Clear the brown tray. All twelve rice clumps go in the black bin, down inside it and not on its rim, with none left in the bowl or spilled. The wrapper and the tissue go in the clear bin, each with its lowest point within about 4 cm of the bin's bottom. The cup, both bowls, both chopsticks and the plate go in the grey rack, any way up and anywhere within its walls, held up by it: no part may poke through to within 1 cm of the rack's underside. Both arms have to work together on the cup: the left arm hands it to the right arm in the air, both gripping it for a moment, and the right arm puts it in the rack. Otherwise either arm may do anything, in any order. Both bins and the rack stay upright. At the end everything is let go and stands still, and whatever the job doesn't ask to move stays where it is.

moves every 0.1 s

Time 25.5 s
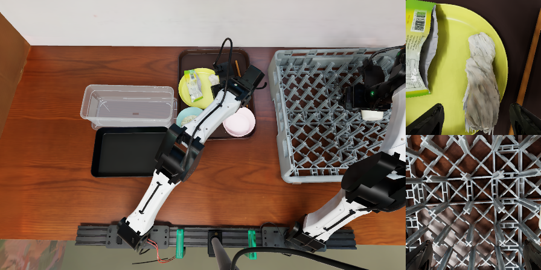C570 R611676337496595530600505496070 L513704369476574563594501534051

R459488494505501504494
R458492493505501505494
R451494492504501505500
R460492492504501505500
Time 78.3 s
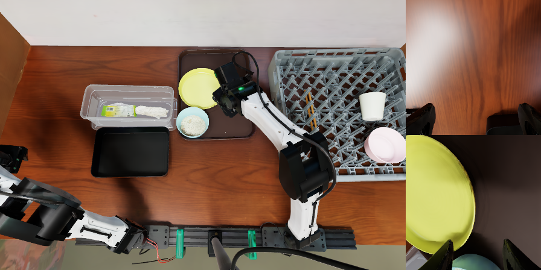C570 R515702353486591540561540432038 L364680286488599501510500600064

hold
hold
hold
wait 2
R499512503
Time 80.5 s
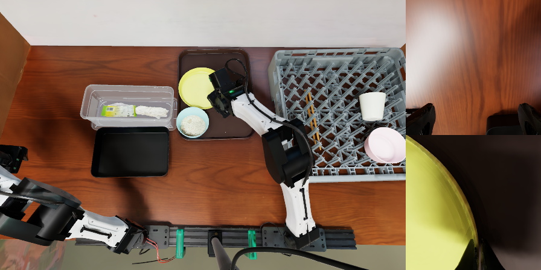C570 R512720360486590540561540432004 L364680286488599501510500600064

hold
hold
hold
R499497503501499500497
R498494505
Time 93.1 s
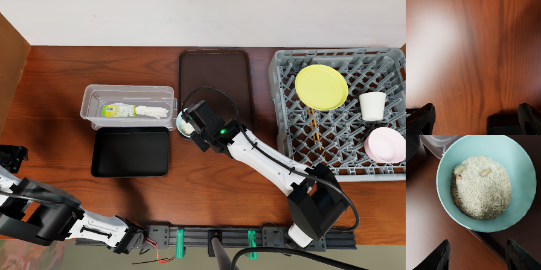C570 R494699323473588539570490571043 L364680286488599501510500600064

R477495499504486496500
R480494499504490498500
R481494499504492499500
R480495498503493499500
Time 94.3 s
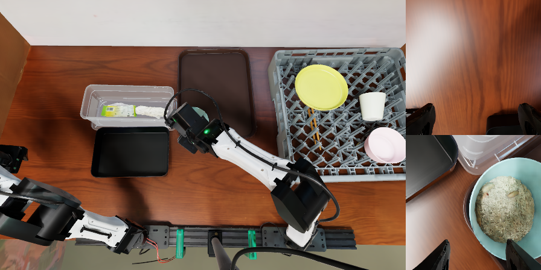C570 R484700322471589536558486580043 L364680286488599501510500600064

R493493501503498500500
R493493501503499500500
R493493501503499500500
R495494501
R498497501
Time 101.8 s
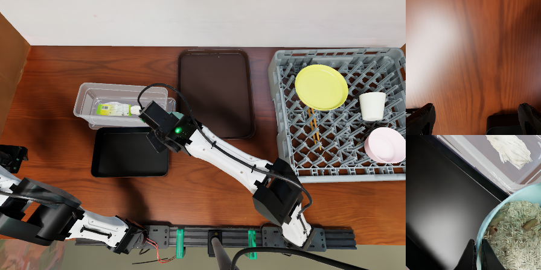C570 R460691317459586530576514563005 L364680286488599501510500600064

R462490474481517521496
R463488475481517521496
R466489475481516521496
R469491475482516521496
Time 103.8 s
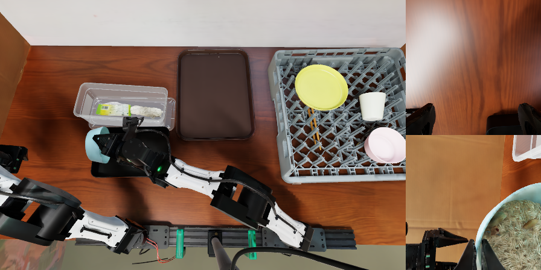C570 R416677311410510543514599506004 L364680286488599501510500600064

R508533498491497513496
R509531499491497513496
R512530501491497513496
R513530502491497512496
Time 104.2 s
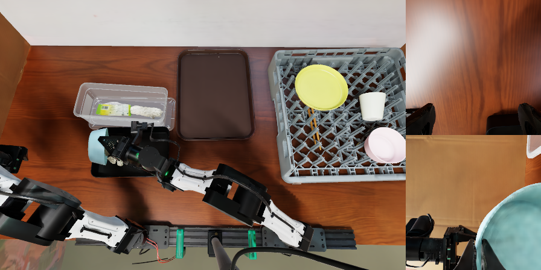C570 R420677310410491542491600504004 L364680286488599501510500600064

R508531502492497506496
R506532502492496504496
R505528500494496505496
R506527500494496505496
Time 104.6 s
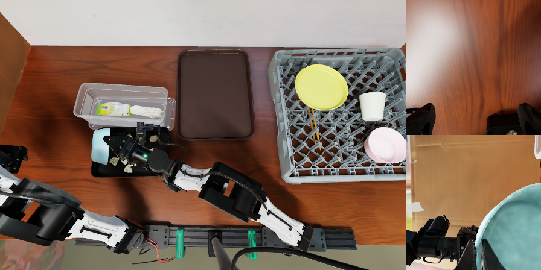C570 R423678311411481542480598501004 L364680286488599501510500600064

R505530501494496502496
R505530501494496503496
R506528501495497504496
R504529501495497502496
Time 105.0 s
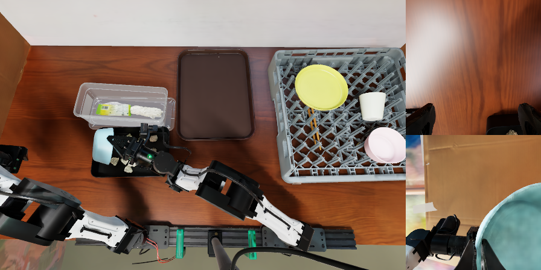C570 R425678311413473542471596500004 L364680286488599501510500600064

R502529501495497499496
R500527501495497498496
R499524501496497497496
R499525501496497497496
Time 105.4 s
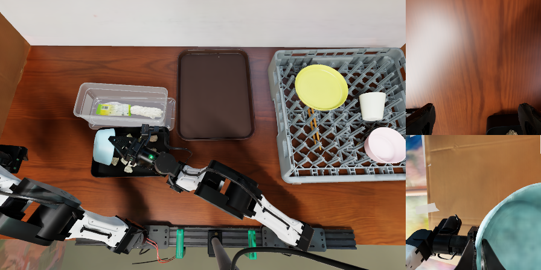C570 R426679311413473542470595499004 L364680286488599501510500600064

R499525501496497496496
R499521500497498497496
R499511499
R499504498
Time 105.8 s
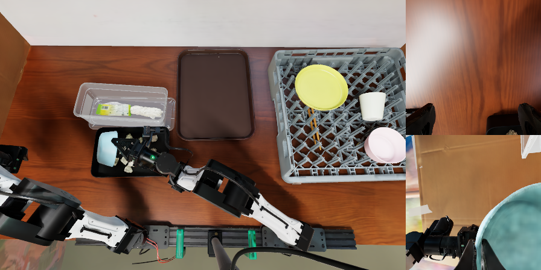C570 R426685311412477542472596495004 L364680286488599501510500600064

hold
hold
hold
hold
R509488500501500497496
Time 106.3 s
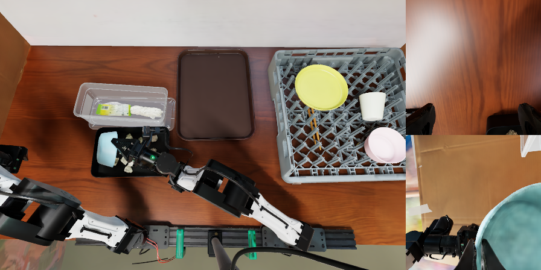C570 R426686311412478541473596495004 L364680286488599501510500600064

R518476500501499495496
R529465502503499492496
R536443504508499494496
R539439503511498494496
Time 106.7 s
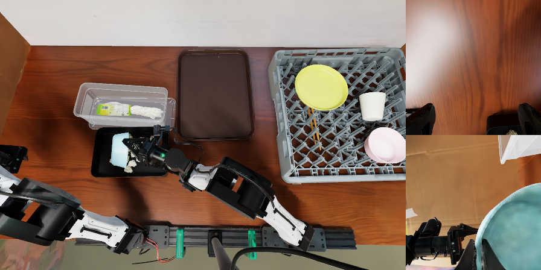C570 R436685312409492541487599491004 L364680286488599501510500600064

R541450501511498491496
R541463499510497488496
R541468498511497487496
R541467498512496488496
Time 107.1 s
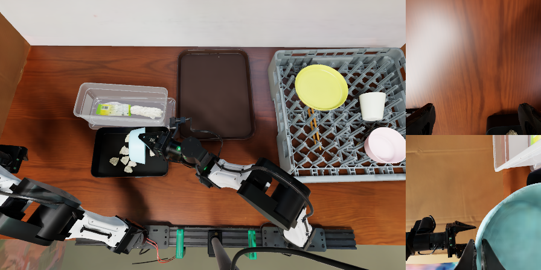C570 R450680313408507539504600493004 L364680286488599501510500600064

R542466497512496488496
R542468497512495488496
R542470497513495488496
R542472497513495488496
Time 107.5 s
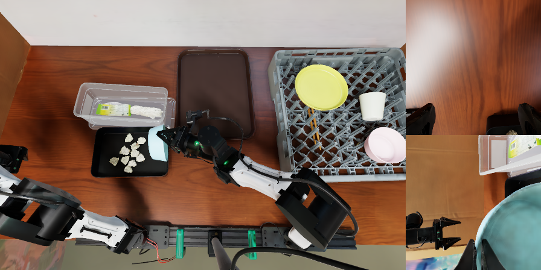C570 R465677314410522537522597496004 L364680286488599501510500600064

R542474497513495488496
R542475497513495488496
R542476498513494488496
R542478498513494487496
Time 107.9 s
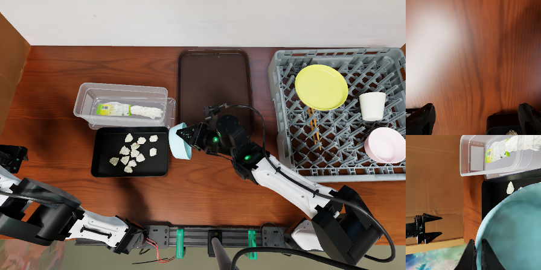C570 R480675314414537535539592499004 L364680286488599501510500600064

R541478498514494487496
R540474499515493488496
R538470502517493489496
R537466505518493489496
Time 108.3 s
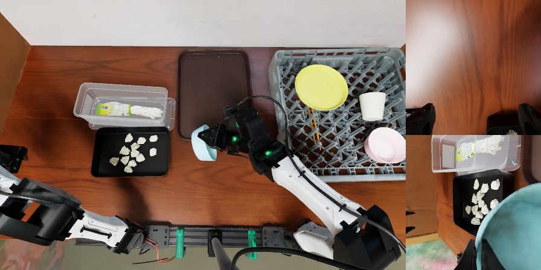C570 R496677312422553533556583501004 L364680286488599501510500600064

R537466505518492488496
R538467506518492488496
R538469506518492488496
R539471506518492487496
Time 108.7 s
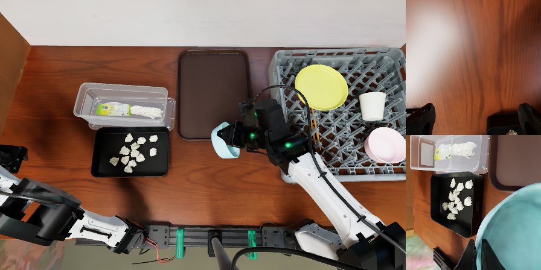C570 R511676313430564532569572506004 L364680286488599501510500600064

R539473505517492487496
R539473506518492486496
R540475507517492485496
R541476508517492484496
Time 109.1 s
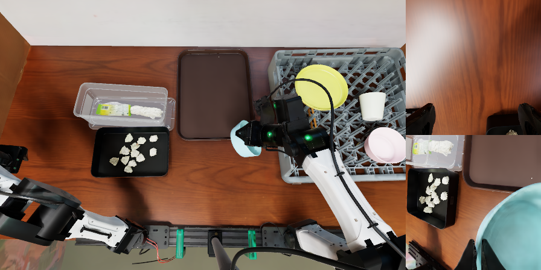C570 R524675313438572531578561512004 L364680286488599501510500600064

R544479509517493483496 L502500510
R545482508517493482496 L504501520500500499500
R545484508516493481496 L504501528501499498500
R545484507515493481496 L504502538501498497495
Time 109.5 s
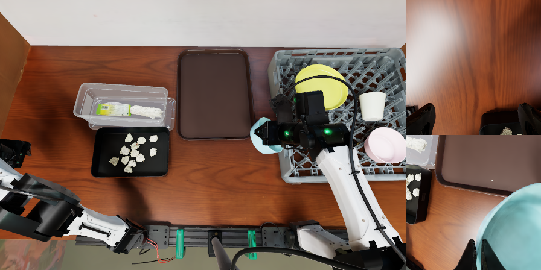C570 R539674314449579534586547518004 L365681292490600500511501599063

R545484508515493481496 L504501543501497496495
R546486507514494480496 L505502547501497495500
R533487505512494484496 L503502535501497497500
R533488505511494484496 L503502535503496499500
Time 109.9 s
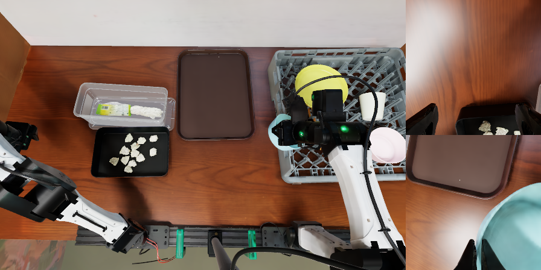C570 R551675315460584537591533524004 L367682304496600500510500599060

R537488504510495483496 L505500538504496500500
R544489505510495481496 L507501545505497500500
R534489504509495484496 L506502535504497499500
R535490504509495483496 L506503535505497499493
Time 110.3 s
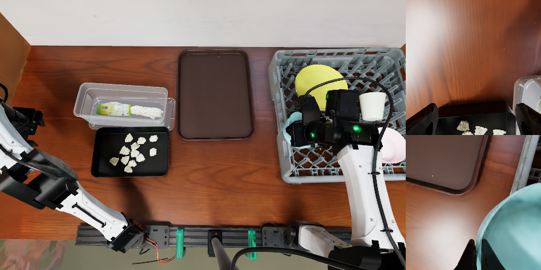C570 R562676316470587540594519528004 L370682316496600504509496600058

R538492503508495482496 L505502538506497499493
R544494503508496480496 L507503545507498499500
R534494503507496483496 L508504535506498499500
R534498503507496484496 L508504535506498498500
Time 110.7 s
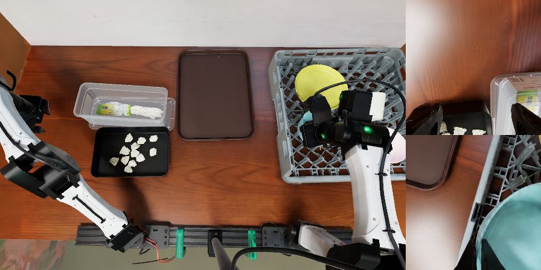C570 R573676317482588544595505530004 L372682327496599510509491599053

R537503502506496484496 L507502539508498498500
R542508499505496483496 L508504547509498498500
R531506497503496486496 L509505536506499498500
R522509497502496489496 L509504535507499498493
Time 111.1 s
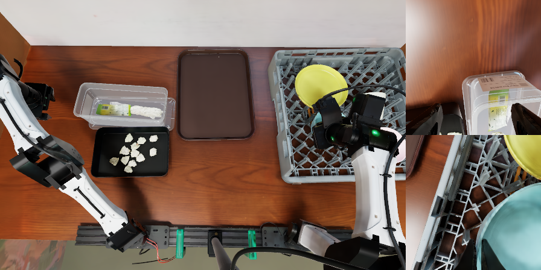C570 R583679318491587548595493531004 L374683339497598518508483598052

R516511498502496491496 L507503534508499498493
R515513497501498492496 L507503535509499499500
R513511497500498493496 L509504533508500498500
R510507497500499494496 L507503526506500498500
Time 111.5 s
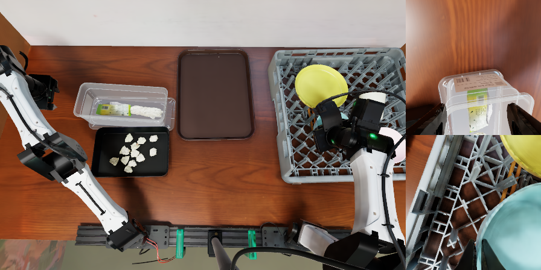C570 R587683317494587548594488533004 L375683349498597526508475596047

R508507497500499495496 L505503522506499499500
R506508498500499496496 L504504518505499499500
R505507498500499497496 L505504516504500499500
R504506498500499497496 L507502514503500499500
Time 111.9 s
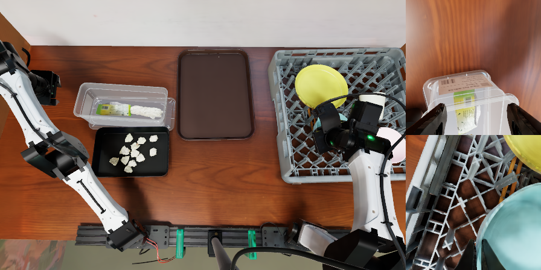C570 R588686317495587548593487533004 L376684353498595530508471595047

R504505498 L505503515504500500500
R504505498 L504503516504500500500
R504505498 L505505513503500499500
R503505498 L505503511
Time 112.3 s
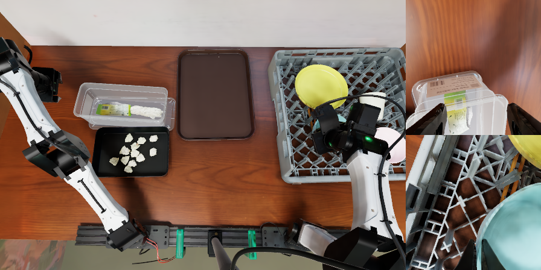C570 R588688317495587549593487534004 L377683356497594533508467594047

R503502498 L504504509
R503500499 L504504507
R503499499 L503504506
R504499499 L503504505
R503499499 L503504505
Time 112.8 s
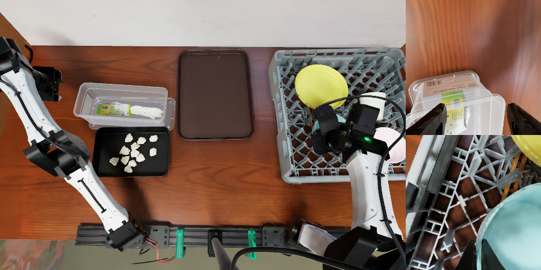C570 R588689317495587548593486534004 L377683357497594534508466594047

R503499499 L503504505
R503499499 L503504503
R502499499 L502504502
R501498500 L500504501
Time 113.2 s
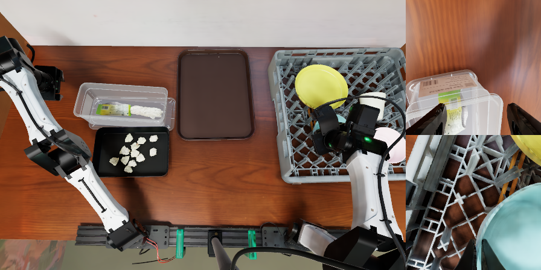C570 R588689317496588548593485534004 L378684358498594534508466594047

hold
hold
hold
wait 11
L498512502498500499479
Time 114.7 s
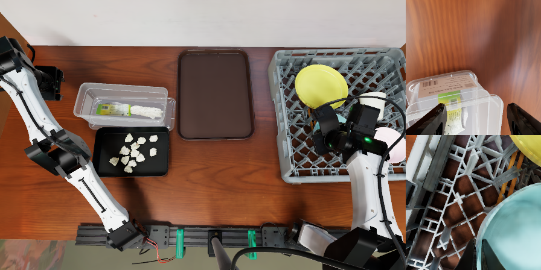C570 R589689317497588548593484534004 L378684359498594535508465594041

L496524503496500499479
R500500500500500500526 L496536502494500498473
R500500500500500500526 L496539502494500498483
R500500500500500500517 L500534500494500498491
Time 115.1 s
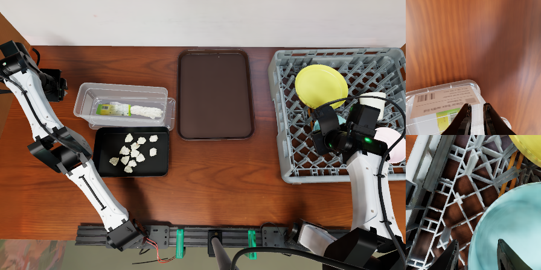C570 R589689317497587548593484534029 L376693361500595532507468594009

L504533496492500497500
R500490495 L510525494492500496500
R501480490 L514517492493500497500
R501469491 L514508492495500498500
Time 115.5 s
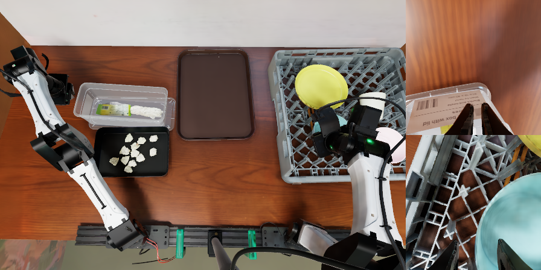C570 R588686314497588547593486534029 L379703360504597525507475596007

R503464498 L513500492497500500500
R502469501 L508485495
R502476501 L507478495502499503500
R501483500 L505478496502499503500
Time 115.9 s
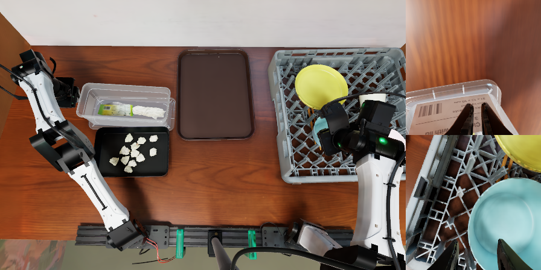C570 R589677313498588548593484533029 L382705359506597523507476597007

R501485501 L505482495
R500487500 L505484495
R501487501 L505485494
R501488501 L506484495
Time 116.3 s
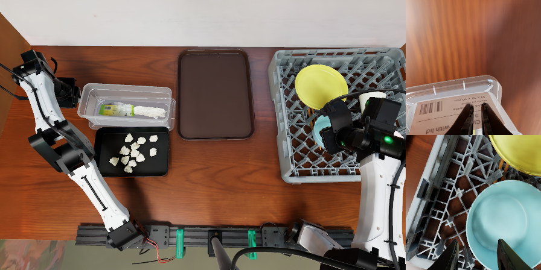C570 R589673313498587548593484533029 L383705358506597523506476597007

R500489501 L506484495
R500489501 L506484495
R500492501 L504484495
R500495502 L502484496
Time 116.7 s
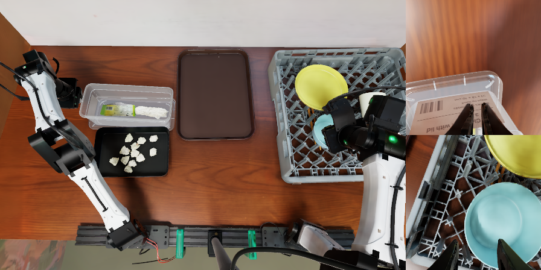C570 R589670313498587549593483533029 L385705358506597523506476597007

R500498501 L501485496
L501484496
L500486497
L499491498
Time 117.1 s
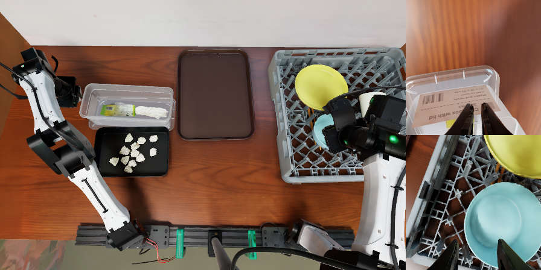C570 R589670313498587549593483533029 L385701358504597525507475597007

L499498498
R499501502 L499503499
R499502501 L500503499
L500502500
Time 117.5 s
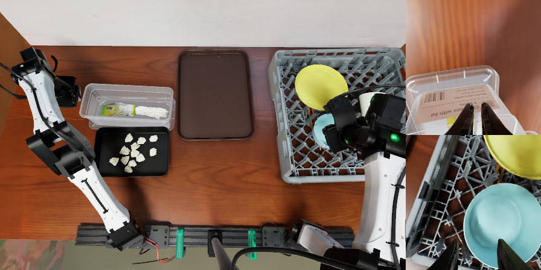C570 R589670314498587549593484534029 L385700357503597524507475597007

L500502500
hold
hold
hold
L491492501500500500506
